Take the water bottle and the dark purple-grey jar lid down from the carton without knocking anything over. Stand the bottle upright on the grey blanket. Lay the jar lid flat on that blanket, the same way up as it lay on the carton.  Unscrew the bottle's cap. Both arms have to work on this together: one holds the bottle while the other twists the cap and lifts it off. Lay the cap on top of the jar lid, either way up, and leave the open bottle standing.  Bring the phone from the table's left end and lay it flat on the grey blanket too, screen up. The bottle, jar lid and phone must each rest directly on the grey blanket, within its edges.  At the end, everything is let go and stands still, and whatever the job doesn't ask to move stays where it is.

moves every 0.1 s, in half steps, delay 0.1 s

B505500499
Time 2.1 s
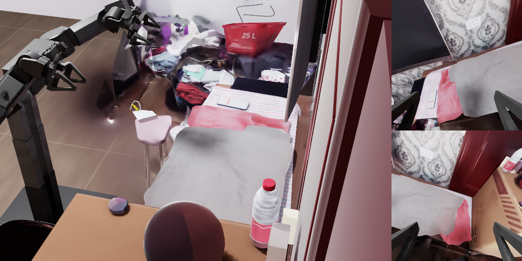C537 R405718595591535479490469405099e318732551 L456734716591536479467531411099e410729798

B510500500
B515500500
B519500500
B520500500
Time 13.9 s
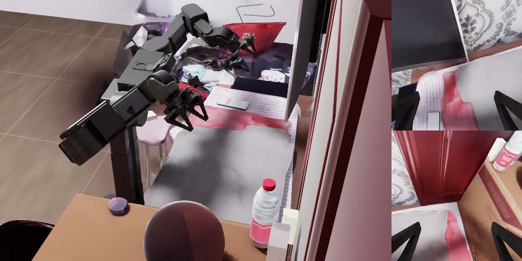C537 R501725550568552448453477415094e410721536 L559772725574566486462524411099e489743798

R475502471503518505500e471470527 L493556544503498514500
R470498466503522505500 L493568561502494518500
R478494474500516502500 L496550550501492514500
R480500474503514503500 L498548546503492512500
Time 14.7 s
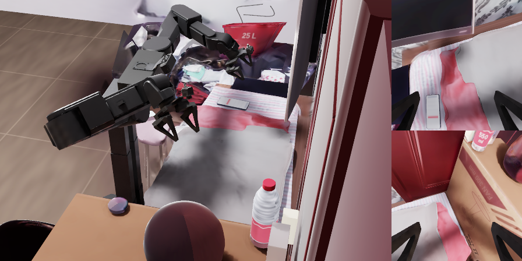C537 R492728540551559438437477426094e400712545 L555792740560580489459519411099e476746802

R473502469505520503500 L492558549503496514495
R466500464503522503500e472464539 L491570561504492518500
R476494474500516502500e474462542 L494550550503492514500
R465494469500516500495 L494548546503494514500
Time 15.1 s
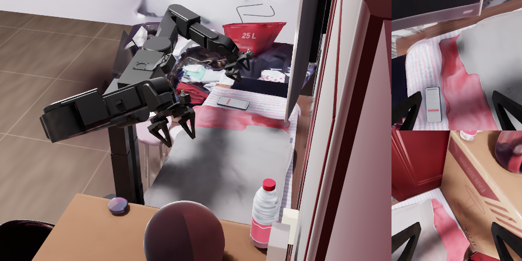C537 R488730535542563435430477432094e397710548 L554801746553584490457517411094e473746803

R463500459505514495495 L492556551503496516500
R455506452509516494500 L487568564504492518500
R468504466507512494500e465496528 L492550551503492514500
R468506466507510494500e464490534 L490550549503492514500
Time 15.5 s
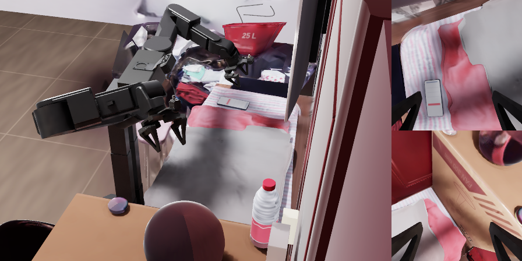C537 R481732528539566435424483437089e390710553 L552812754545589492457514411094e472746803

R452500459504516499500 L490556549501494514500
R449498452507518492500 L486570560504494518500
R464504465507512496500 L491550553505494513500
R462502467505514497500e472492533 L491550551505494513500
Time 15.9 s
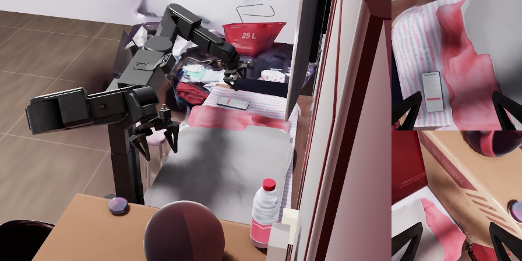C537 R474733521534568435420485443089e384710557 L550822762536593494457511411094e473746803

R455502463505516495500e471488537 L491556551503496516500
R441500453505518497500 L486568560504494520500
R460498466505512495500 L494550546503494514500
R460504466507514494495 L497548542504496511500
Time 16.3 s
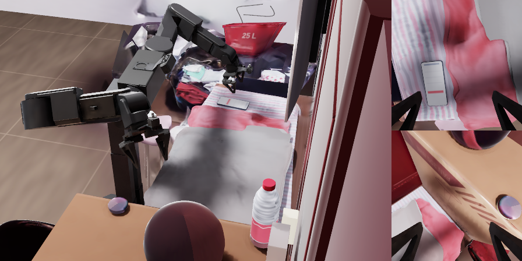C537 R466735515530570435415488449089e380710562 L548832770527596495458508410094e475746803

R453506463507514494495 L493556542503498514500
R443504455507518494500e473502528 L487568554504496518500
R456498466505514495500e483494526 L493550544505496513500
R454500467503514497500 L495550544505496513495
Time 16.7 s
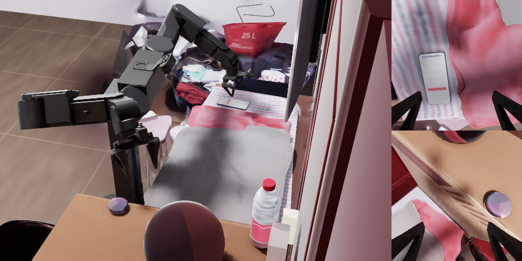C537 R459737509526572436411492455083e376712564 L546841778519598497458505409094e480747802

R454504465505514495500 L493556544503498516495
R446506458507518494500 L487566554506498517500
R456500468505514495500 L491548545505496513500
R462500473505512495500 L492540541504496511500
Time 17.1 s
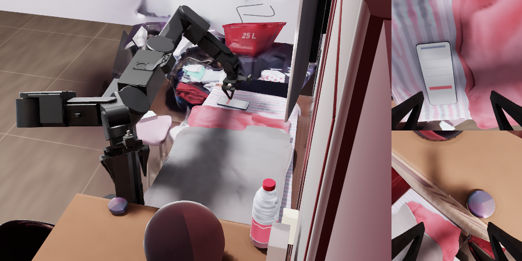C537 R452738503523574437408495461083e374712566 L544851784510599498458502409089e486748800

R464500477505510495500 L497538533504498509500
R464500477503510495500 L495538532504498509500
R469498480503510497500 L495530526504498507500
R472498485503508497500 L495524524504498507500
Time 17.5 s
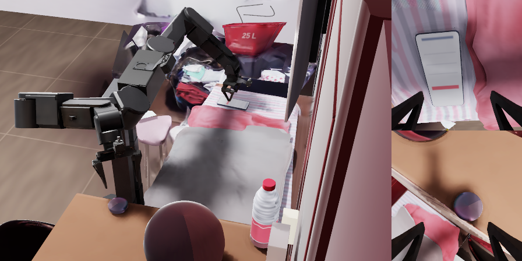C537 R448739500521575438407497465083e373713567 L544856789505600499459501409089e490750799

R477498487502506498500 L496522519503500505500
R479500488502506498500 L497520517
R479498490502506498500 L495518513503500505500
R479498490502506498500 L495518513501500506500
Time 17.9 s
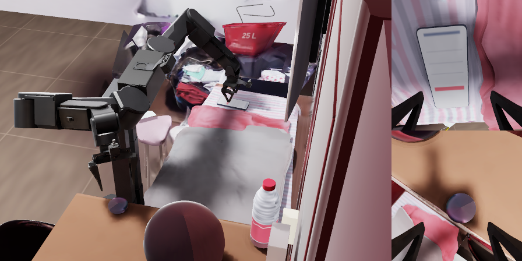C537 R445740498520576438406498467083e372713568 L543859792503600500459501409089e493751798

R479498490501506496500 L497518513
R482498492501506496500 L497514513503500503500
R487496495e496492511 L496508511
R489496496e499490513 L499506504
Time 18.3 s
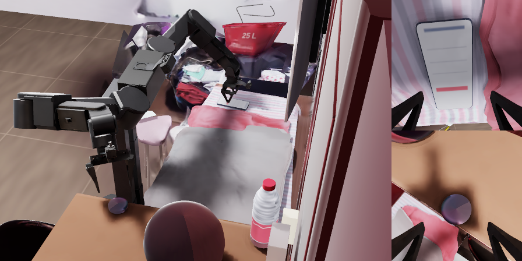C537 R444740497521577439405501468083e372714568 L543861793501600500459500409089e494752797

R487494495 L498506502
R491500496 L498506502
R493500497 L498506502
R493500497 L498504500
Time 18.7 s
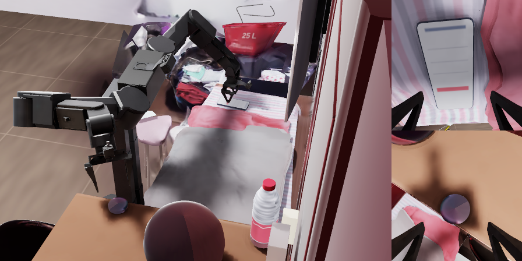C537 R443740497520576439405501469083e372713569 L543861793501600500459500409089e495752797

R496498499
hold
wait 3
R507510486 L513518505500490500500
R515520474 L526534509500484500500
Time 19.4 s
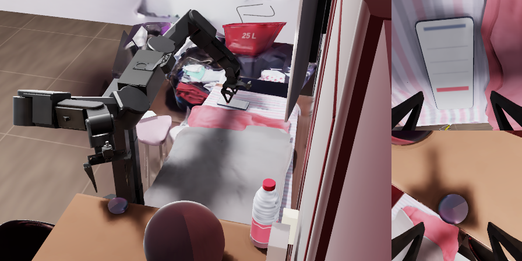C537 R442739496520576438405500470083e372713569 L543862793500600499461499408089e496753797

R514520479 L522528510502492502500
R524526479 L512516508
R523524475500496502500 L504512509
R523526473 L498514509e497514503
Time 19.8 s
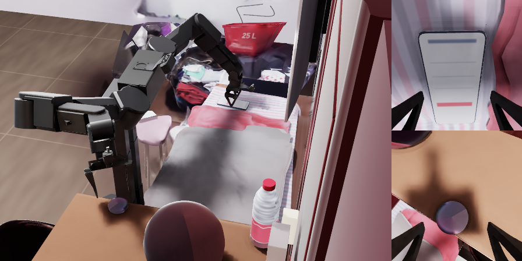C537 R444742491519576438404500470083e374713566 L546867794500600500466500406089e501756794

R517528484 L500514502e497516503
R511526494 L506510499
R508520500 L510502500
R513518501 L510502498
